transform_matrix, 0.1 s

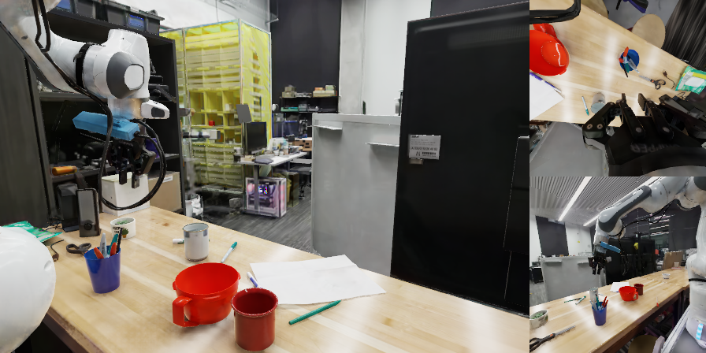R 442 323 265, 6 21 -98, -26 95 19, 30. Camera -38 -386 442, 82 53 -21, 54 -84 -1
matrix: -0.964 -0.258 0.055 0.442 -0.242 0.948 0.206 0.323 -0.106 0.185 -0.977 0.265; gripper: 0.030

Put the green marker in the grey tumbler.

matrix: -1.000 -0.011 0.014 0.434 -0.010 0.998 0.066 0.334 -0.015 0.066 -0.998 0.234
